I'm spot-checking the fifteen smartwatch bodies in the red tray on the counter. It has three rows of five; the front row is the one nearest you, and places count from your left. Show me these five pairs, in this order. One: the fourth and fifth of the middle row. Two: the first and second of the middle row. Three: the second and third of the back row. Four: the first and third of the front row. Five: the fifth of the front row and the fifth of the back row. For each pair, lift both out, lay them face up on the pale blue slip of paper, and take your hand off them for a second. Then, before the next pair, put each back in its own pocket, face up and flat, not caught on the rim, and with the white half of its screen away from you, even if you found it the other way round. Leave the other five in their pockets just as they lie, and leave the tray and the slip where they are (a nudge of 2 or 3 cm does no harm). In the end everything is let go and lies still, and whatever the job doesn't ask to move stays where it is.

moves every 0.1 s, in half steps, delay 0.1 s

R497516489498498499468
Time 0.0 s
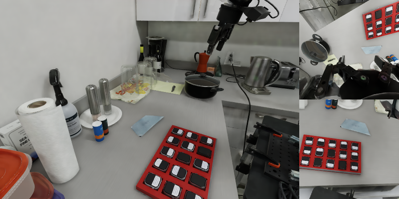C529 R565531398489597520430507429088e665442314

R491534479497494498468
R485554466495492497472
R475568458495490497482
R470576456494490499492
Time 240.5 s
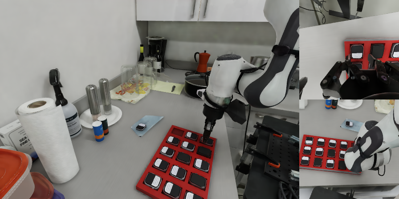C529 R563612365498600500451499413055e616451350

R442466525497546496500
R428480526497550496500
R420490524496552495500
R415500521496552495500
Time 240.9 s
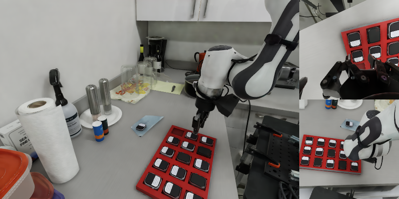C529 R552606371497600502430500428055e617450349

R413506520494552494500
R414510523494552494500
R412512526494552494500
R414512527494552494500
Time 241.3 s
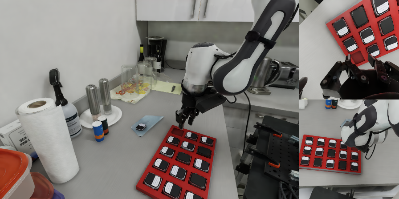C529 R539606375497600502414499448055e612454350

R412512526494552494500
R412512526494552494500
R410510525494552494500
R408510524494552494500
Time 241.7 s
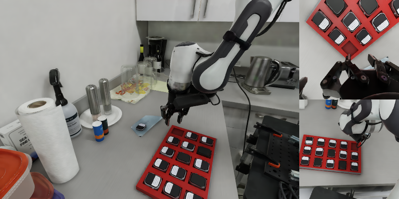C529 R528606379498600502405499469055e606458351

R408510524494552494500
R408510524493552496500
R408510524493552496500
R408512524493552496500
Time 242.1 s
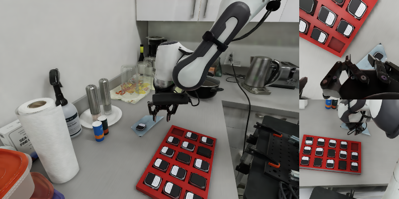C529 R514606384498600503400498495055e599464352

R407512523493552496500
R409526520493552496500
R415538516493550496500
R438538509493538496500
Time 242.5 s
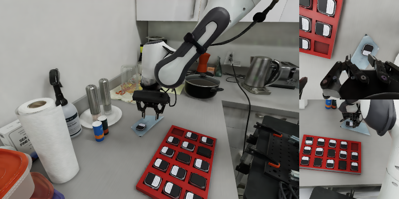C529 R500607390498600503403498524055e591473352

R449544506492536498500
R460544503490536497500
R468536500490534497500
R477534496490522497500
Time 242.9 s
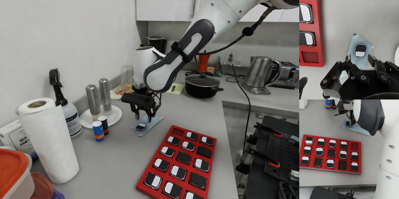C529 R494613392499600503408497540055e586481353

R486532492493514496500
R492528489493508496500
R497522489492506498500
R497518489492504498500
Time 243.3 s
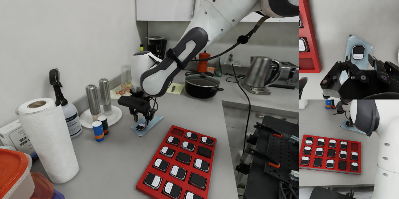C529 R493617392499600504410498544055e583485353

R497518489492502498500
R497518489492502498500
R497518489492502498500
R497518489491502500500
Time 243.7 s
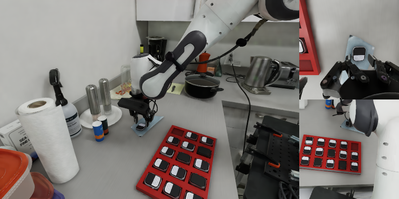C529 R493619392500600503410499544055e583487353

R497512489491502500500
R497508489493502501500
R494504490493502501500
R494504490493502501500
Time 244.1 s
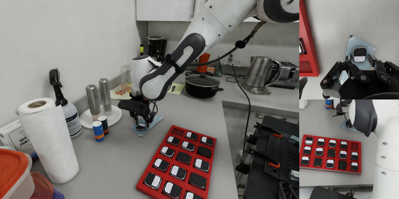C529 R493621392500600503410499544055e582488353

R494504490493502501500
R497504489493502501500
R498504492494502499500
R499502493
R500500496
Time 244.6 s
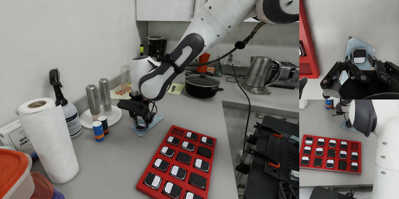C529 R492621391500600501411499546055e582488353

hold
hold
hold
hold
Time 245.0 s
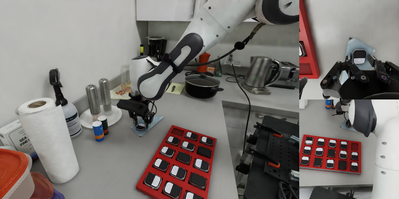C529 R492621391500600500411500545055e582488353

hold
hold
R500502500500500500460
R500502500500500500460
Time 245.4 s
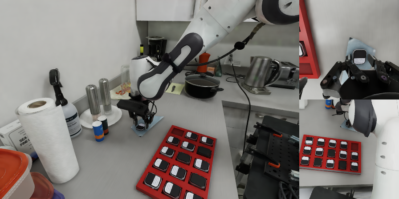C529 R492621391501600500411501545053e582488353

R500502500500500500460
R500502500500500500460
R500502500500500500460
R500502500500500500460
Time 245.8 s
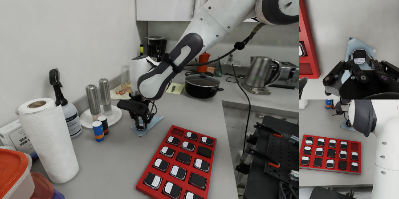C529 R492621391501600500411501545041e582488353

R500492500
R500482500
R500462500
R500442500
R514434496500484500490
R525434493500466500490
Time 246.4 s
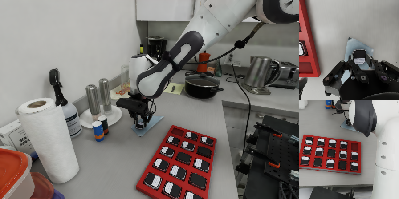C529 R491618391500600500411500545041e582487353

R545440489500454500490
R562446484500448500490
R575454480501446498490
R581460479500444500490
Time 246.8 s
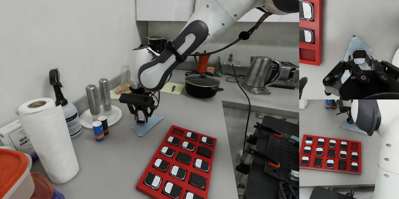C529 R495611390501600499402501521041e586481353

R582468477501444503490
R582474477501442503490
R583480475503442504490
R583480475503442504490
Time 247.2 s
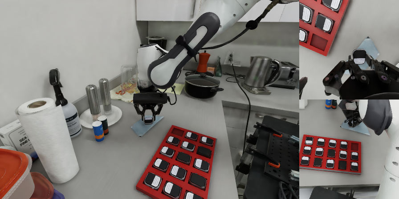C529 R504610388502600499400502494041e591474354

R581480474502442505490
R581480474502442505490
R580478476502442505490
R580478476503442506490
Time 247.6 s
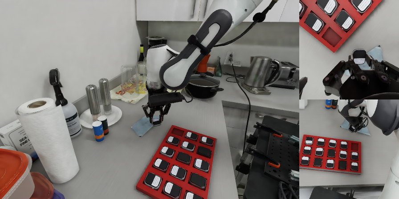C529 R512610386502600498405502469041e595470355

R580478476503442506490
R579478473503442506490
R579482473502442505490
R577484472502440505490
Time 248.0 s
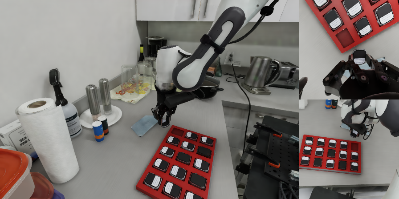C529 R522610384502600498419501441041e600465356

R576492476503440506490
R570498477503444506490
R555496480503458506490
R546498480503458506490
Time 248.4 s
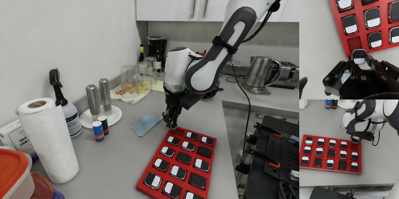C529 R530611382503600498435500424041e604462357

R538496482503458506490
R533496482503462506490
R526498487503474506490
R519498487503484506490
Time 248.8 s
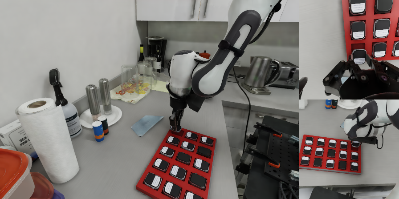C529 R535614381503600499451500413041e605462358

R513500489502490505490
R508502491502492505490
R507506492502494505490
R505510491503494506490
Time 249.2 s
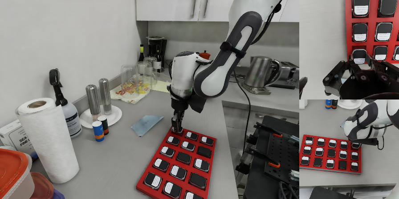C529 R536615380503600499453500412041e605462359

R504508493503494506490
R504504493503496506490
R505500496503498506490
R504496497503498506490
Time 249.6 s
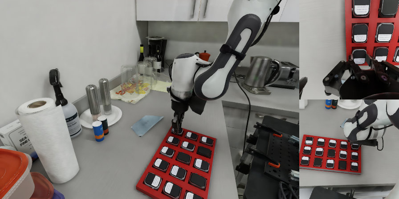C529 R536616380503600499454500411041e604463359

R504496497503498506490
R505496496503498506490
R506496497
R507494495
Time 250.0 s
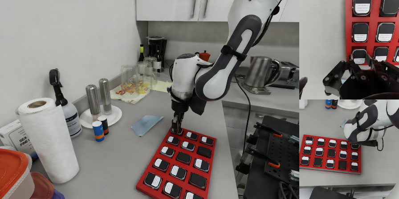C529 R536617380501600500455500411041e604463359

R506492497
R504490497
R501490498
R499492497
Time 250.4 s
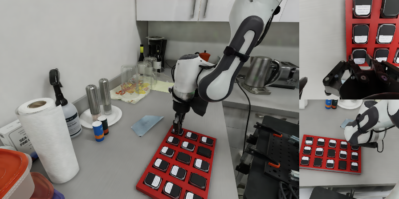C529 R536616380500600500455500411041e605462359

R499496497
hold
hold
hold
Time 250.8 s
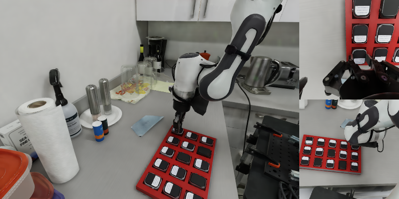C529 R536616379500600500455500411041e605462359

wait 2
R500506500e496504503
R502514501e490508501
R503518499e488510500
R502516501e488510500
R499516502
R496514503
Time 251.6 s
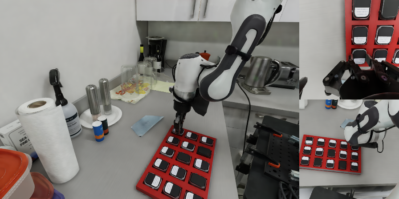C529 R537616379500600500455500411041e605462359

R495512504
R495512504
R495512504
R495510504
R494508503
R492506502
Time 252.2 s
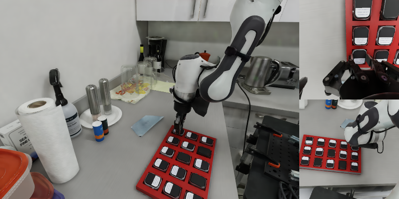C529 R537617379500600500454500411041e605462359

R492506502
R492506502
R492506502
R492506502
R492506502
R492506502
R492506502
R493506501
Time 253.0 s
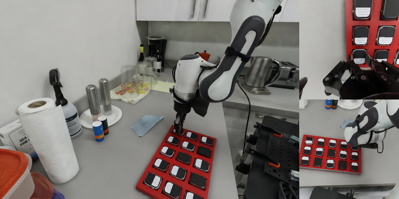C529 R537617379500600501455501411041e605462359

R495506502
hold
hold
hold
